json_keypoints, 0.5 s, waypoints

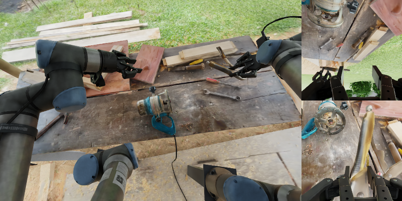R 522 -316 233, -1 67 -75, 100 0 -2, 33. L 430 137 360, 45 -60 -66, 81 59 2, 52. Camera 86 -8 784, 40 14 -91, 13 -99 -9
{"right": {"points": [523.8, -395.9, 323.0, 495.6, -316.1, 233.9, 548.7, -316.0, 232.9]}, "left": {"points": [375.9, 209.0, 440.1, 459.3, 158.7, 361.2, 400.9, 116.0, 359.8]}}

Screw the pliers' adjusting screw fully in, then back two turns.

{"right": {"points": [541.0, -293.5, 330.6, 507.0, -215.8, 245.1, 525.9, -209.3, 245.9]}, "left": {"points": [411.1, 122.0, 382.9, 469.0, 41.2, 310.1, 443.2, 8.5, 347.1]}}
